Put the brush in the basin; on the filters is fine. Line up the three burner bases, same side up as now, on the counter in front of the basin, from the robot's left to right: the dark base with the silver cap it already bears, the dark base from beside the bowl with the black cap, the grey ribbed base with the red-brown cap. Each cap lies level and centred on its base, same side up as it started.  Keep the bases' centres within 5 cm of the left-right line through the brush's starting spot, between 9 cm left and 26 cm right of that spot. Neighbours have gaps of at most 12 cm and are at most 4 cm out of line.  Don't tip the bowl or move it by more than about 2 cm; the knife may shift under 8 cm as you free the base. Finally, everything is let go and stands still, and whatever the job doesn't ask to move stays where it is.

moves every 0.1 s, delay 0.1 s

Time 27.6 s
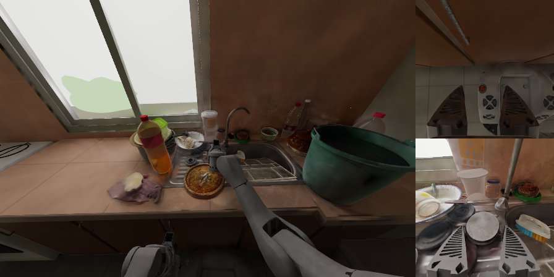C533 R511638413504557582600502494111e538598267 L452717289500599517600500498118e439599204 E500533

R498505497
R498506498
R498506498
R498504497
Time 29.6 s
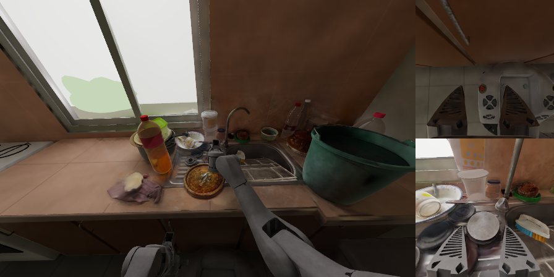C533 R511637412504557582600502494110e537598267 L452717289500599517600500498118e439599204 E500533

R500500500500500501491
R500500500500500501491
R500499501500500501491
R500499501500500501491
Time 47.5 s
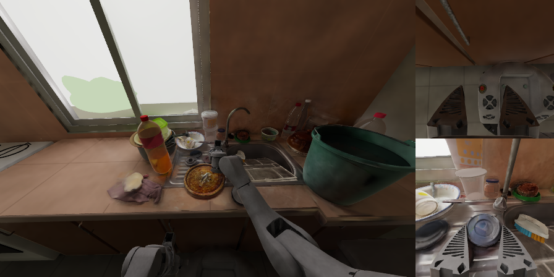C533 R513638412504557582600502494096e541599267 L452717289500599517600500498118e439599204 E500533

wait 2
R500497499
R500494499
R500491500
R500489501
R500486502
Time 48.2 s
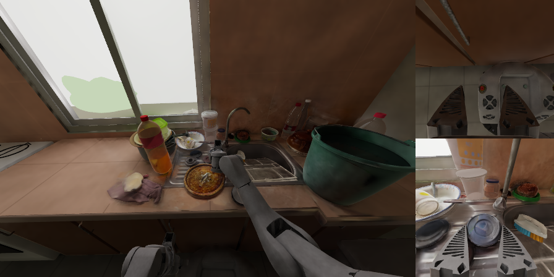C533 R513637412503558582600502495096e541599267 L452717289500599517600500498118e439599204 E500533

R500484503
R500488503
R500493502
R500495502
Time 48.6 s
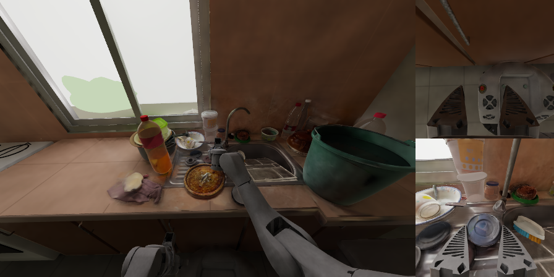C533 R513634412503558581600502495096e540598268 L452717289500599517600500498118e439599204 E500533

R500495502
R500495502
R500495502
R500497502
R500498501
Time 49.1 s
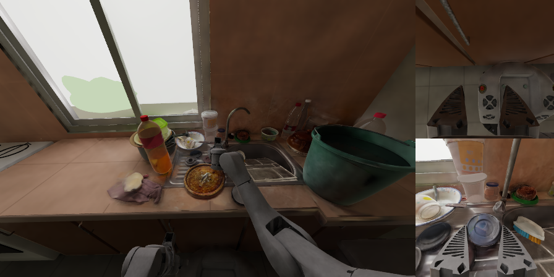C533 R513633412503558582600502494096e540598268 L452717289500599517600500498118e439599204 E500533

hold
hold
R500490499
R500481497
R500475492
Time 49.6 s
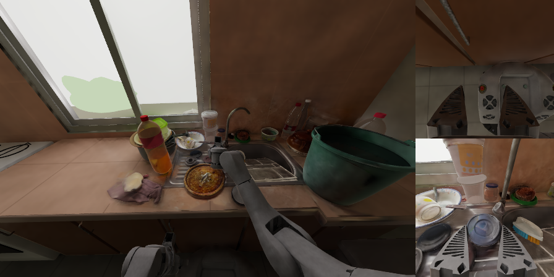C533 R513632412504558582600502494096e539598268 L452717289500599517600500498118e439599204 E500533

R502474486500498500500
R509486468501494500500
R515498452502491500500
R522507438502489499500
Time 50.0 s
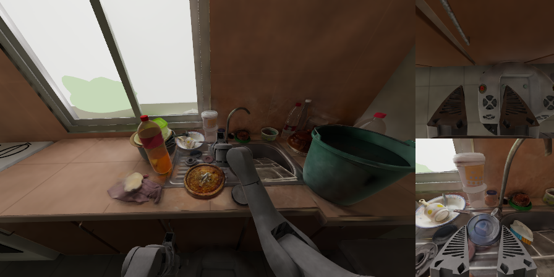C533 R515621404499556583600503500096e542601263 L452717289500599517600500498118e439599204 E500533

R525508432503488499500
R526508429503487498500
R526509428502487498500
R530508431503486498500
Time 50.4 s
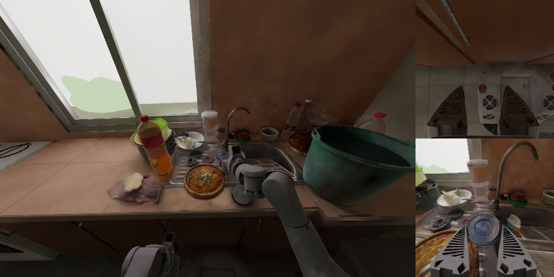C533 R524621378484551585599502517096e564608240 L452717289500599517600500498118e439599204 E500533

R533508433503486498500
R539510436498487497500e570461428
R541512438494489497500
R546511444493490498500
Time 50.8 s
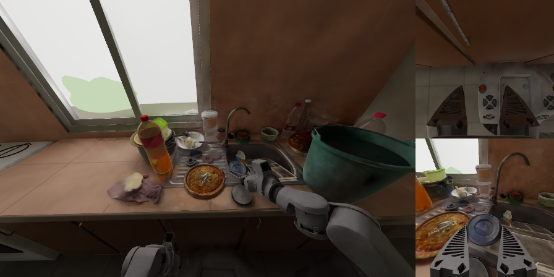C533 R541620355471549582594499533096e593598212 L452717289500599517600500498118e439599204 E500533

R548512448493490498500
R545513455493492498500
R542514460493493498500
R530521471496495499500
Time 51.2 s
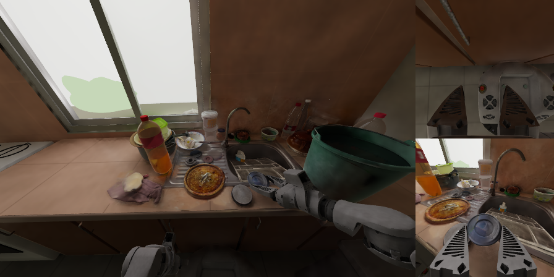C533 R561621338463555575589499545096e605580193 L452717289500599517600500498118e439599204 E500533

R519531479497498500500
R509531486
R503527491
R500518494
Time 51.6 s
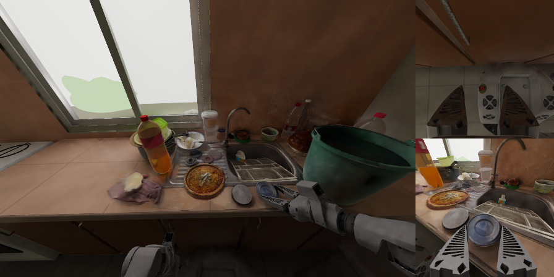C533 R569631331461557572588500547096e605573186 L452717289500599517600500498118e439599204 E500533

R499511496
R498506497
R498504498
R498502498
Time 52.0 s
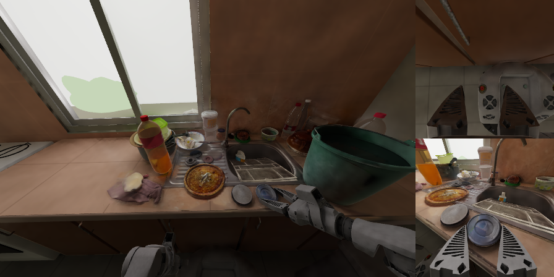C533 R569634331462557572588500547096e604573185 L452717289500599517600500498118e439599204 E500533

R498502498
R498501498
R498501498
R498501498
R498501498
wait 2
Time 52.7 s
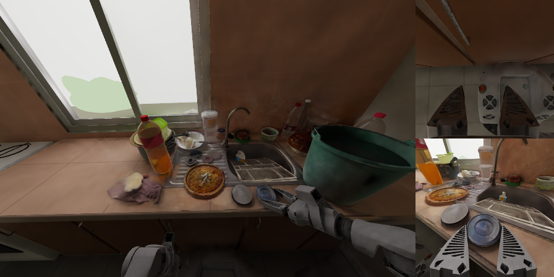C533 R569635330461558572588500547096e604573185 L452717289500599517600500498118e439599204 E500533

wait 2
R500501500
R500502500
R501501500500500500516
R501500501500500500516
R501500501500500500510
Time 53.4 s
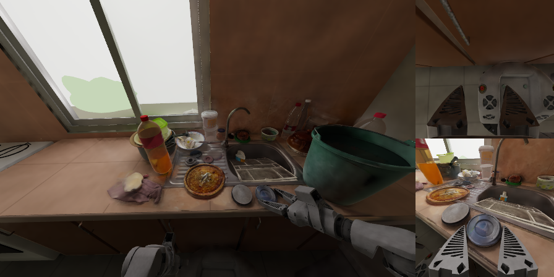C533 R568635330461558572588500548105e604573185 L452717289500599517600500498118e439599204 E500533

hold
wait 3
R501491499
R501483497
R499471495
